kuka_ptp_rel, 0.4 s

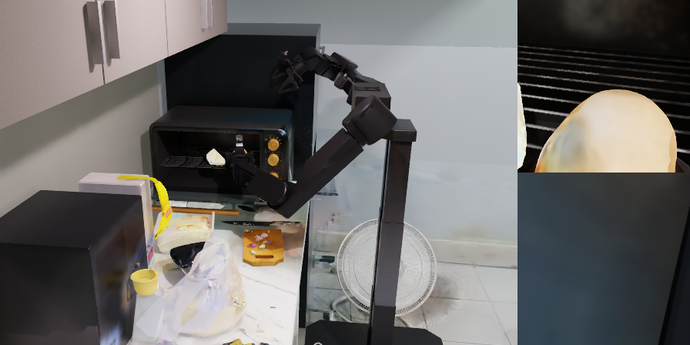R joints -106 77 75 -140 -76 -31 81, 341 -288 463, 77 2 -63, 35 -85 40, 99. L joints 45 -8 -55 70 42 -31 -11, 481 -159 185, 21 -97 -13, -98 -21 0, 64. Camera 134 1776 839, 13 -93 -34, -99 -14 0

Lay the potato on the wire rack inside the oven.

L: PTP_REL {A1 0.15, A2 -0.07, A3 -0.15, A4 -0.44, A5 0.27, A6 -0.60, A7 0.63}
L: GRIP(86.6)
